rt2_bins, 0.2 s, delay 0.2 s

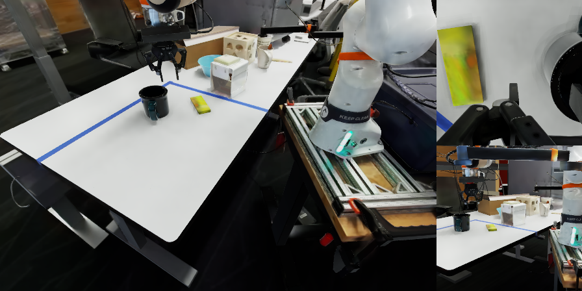R 211 540 140, -1 -3 -100, -21 98 -3, 51. Camera -529 407 466, 75 -5 -66, -5 -100 1

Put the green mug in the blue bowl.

0 128 127 129 127 128 127 110
